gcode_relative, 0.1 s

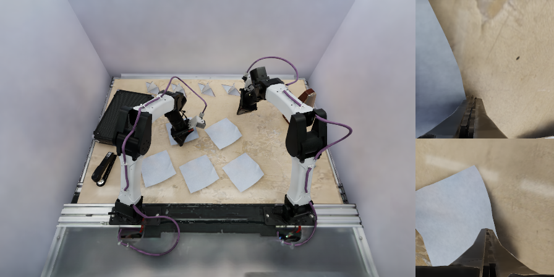R 456 -128 88, 33 39 -86, 13 -92 -37, 0. L 326 142 16, -30 -36 -89, -92 -16 37, 0. Camera -106 21 856, 48 0 -88, 0 -100 0

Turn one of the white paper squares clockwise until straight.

T2 G91 G1 X8.0 Y3.0 Z0.4 A0.1 B-0.2 C-2.4 S0.0
